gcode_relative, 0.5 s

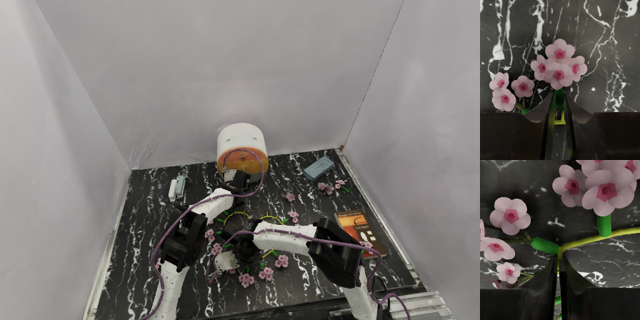R 223 9 14, -4 12 -99, 93 36 0, 5. L 480 66 31, 61 9 -79, 14 -99 0, 9. Camera -93 58 892, 69 -4 -72, -8 -100 -3

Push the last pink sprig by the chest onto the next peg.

T1 G91 G1 X0.0 Y0.0 Z0.0 A0.0 B0.0 C0.0 S0.0
T2 G91 G1 X-0.5 Y0.5 Z-0.4 A0.2 B0.3 C0.0 S0.0
